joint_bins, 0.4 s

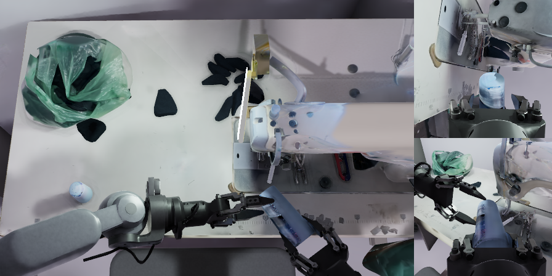R joints -13 12 -105 118 36 33 39, 262 -192 86, 72 49 -50, 57 -82 1, 57. L joints 32 -53 53 -86 -121 21 17, 304 -134 92, 12 -97 -21, 14 -19 97, 71. Camera 110 -16 1091, 32 0 -95, -1 -100 0

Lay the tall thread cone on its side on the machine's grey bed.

109 151 133 129 129 131 187 47 126 157 127 107 139 128 132 205
